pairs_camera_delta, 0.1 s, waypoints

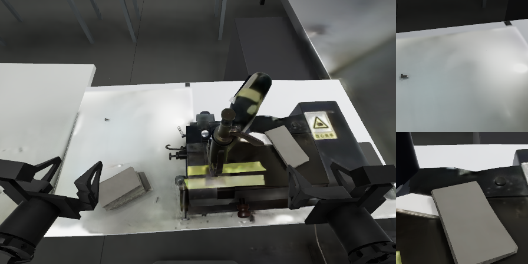R 229 75 368, -6 -61 79, 100 -4 5, 88. L -246 67 377, 12 -63 77, 99 11 -7, 89. Camera 587, 1 -48 -88

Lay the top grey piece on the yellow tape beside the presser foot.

R: position x=+13 y=+36 z=-43 rotation rx=-3.7 ry=-3.4 rz=-5.2 | L: position x=-9 y=+38 z=+29 rotation rx=-5.1 ry=+7.1 rz=+20.2 grip=-1
